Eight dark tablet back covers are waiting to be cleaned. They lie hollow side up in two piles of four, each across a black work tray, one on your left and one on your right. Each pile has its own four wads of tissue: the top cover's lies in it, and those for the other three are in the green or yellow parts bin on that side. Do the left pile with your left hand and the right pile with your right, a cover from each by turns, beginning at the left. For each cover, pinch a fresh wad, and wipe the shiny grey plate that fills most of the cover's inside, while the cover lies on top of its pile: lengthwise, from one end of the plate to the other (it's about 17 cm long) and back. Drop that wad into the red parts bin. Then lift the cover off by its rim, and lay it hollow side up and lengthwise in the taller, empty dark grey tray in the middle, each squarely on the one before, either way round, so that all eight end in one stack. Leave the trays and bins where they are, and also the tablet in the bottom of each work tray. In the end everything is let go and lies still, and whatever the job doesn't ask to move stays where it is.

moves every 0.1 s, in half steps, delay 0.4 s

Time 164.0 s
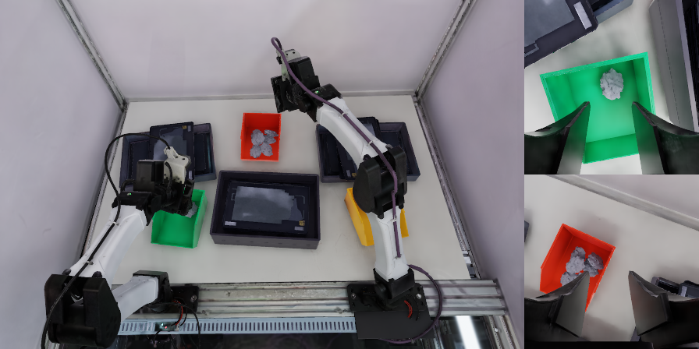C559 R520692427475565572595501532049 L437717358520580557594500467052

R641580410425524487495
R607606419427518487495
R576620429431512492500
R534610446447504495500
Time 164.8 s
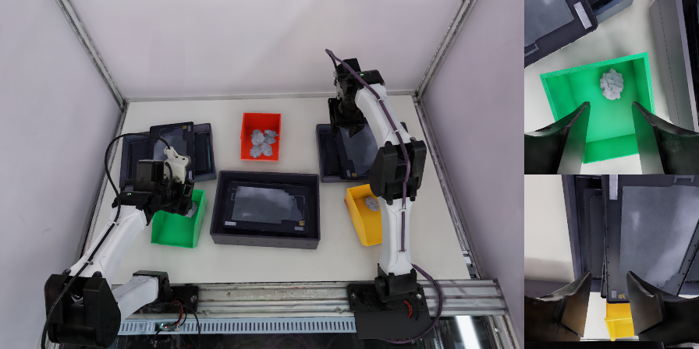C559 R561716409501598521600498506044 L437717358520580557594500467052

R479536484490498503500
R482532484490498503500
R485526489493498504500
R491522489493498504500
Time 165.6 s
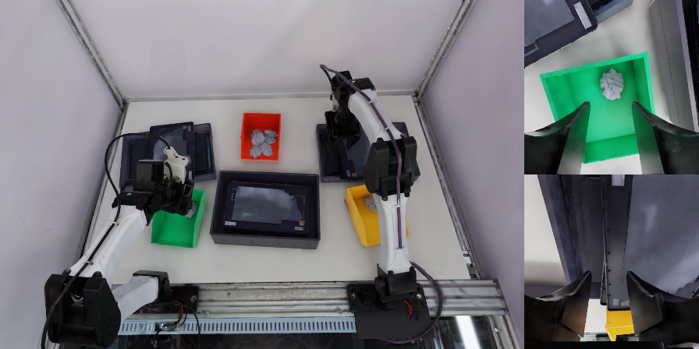C559 R560722407501599516600498506044 L437717358520580557594500467052

R495508494
R497504497
R499504498
R500504497
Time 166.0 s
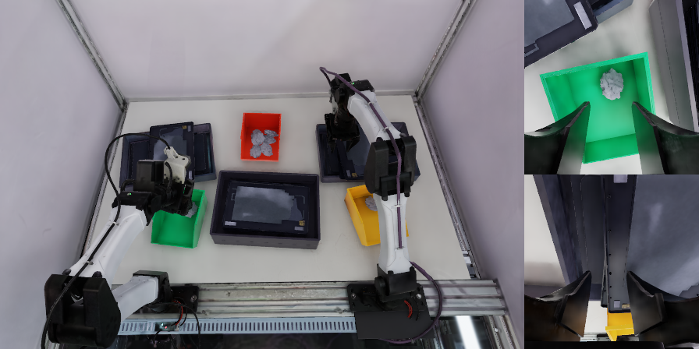C559 R559724406500599514600499506044 L437717358520580557594500467052

R500504497
R502504499
hold
hold
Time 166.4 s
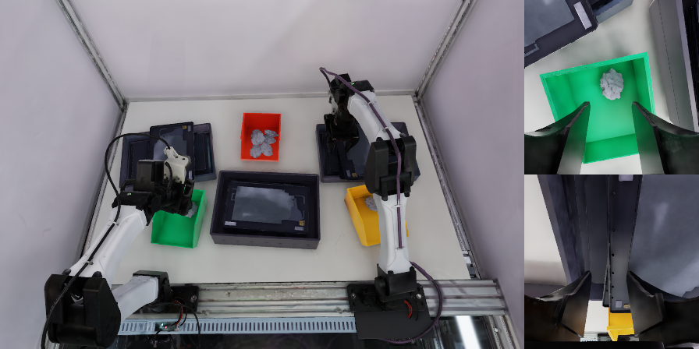C559 R559724406499599513600500507044 L437717358520580557594500467052

R500496500
R500496500
R501496502
R501496502
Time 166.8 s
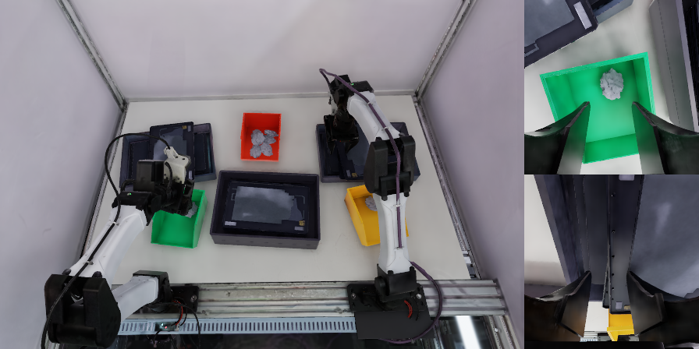C559 R559725405499599512600500507044 L437717358520580557594500467052

hold
hold
hold
R500500500500500500460
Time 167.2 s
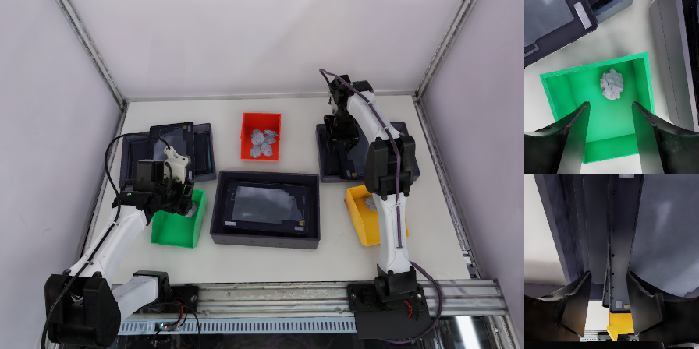C559 R559725405499599512600500507044 L437717358520580557594500467052

R500500500500500500460
R501500502500500500468
hold
hold
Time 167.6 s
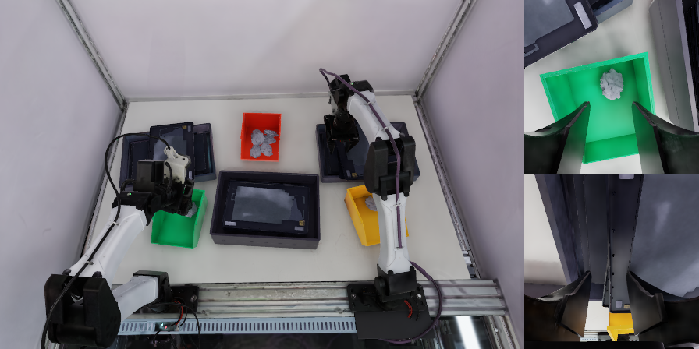C559 R559725405499599512600500507032 L437717358520580557594500467052

hold
hold
hold
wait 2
R500490500
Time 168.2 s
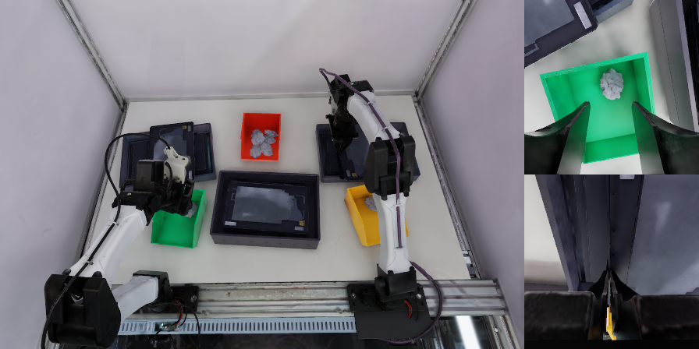C559 R559725405499599512600500507002 L437717358520580557594500467052

R500482500
R500458500
R502438499
R502436496
R503446487
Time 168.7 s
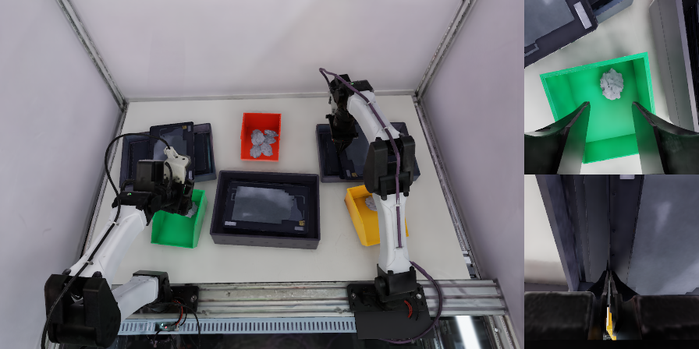C559 R559724406499599512600500507002 L437717358520580557594500467052

R505472478493500498498
R505492478490500498498
R505500481492500496498
R504500489
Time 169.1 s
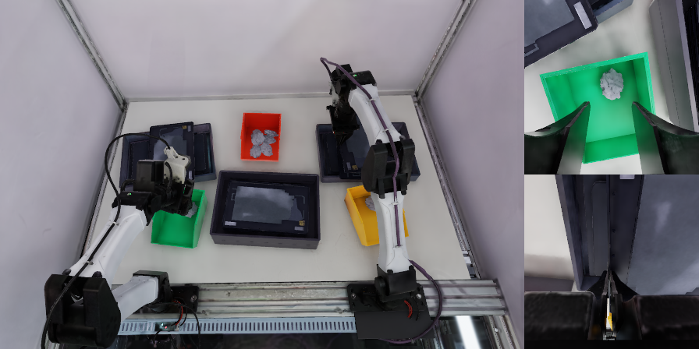C559 R558714408498599516600501507002 L437717358520580557594500467052

R502498493
R500496497
hold
hold
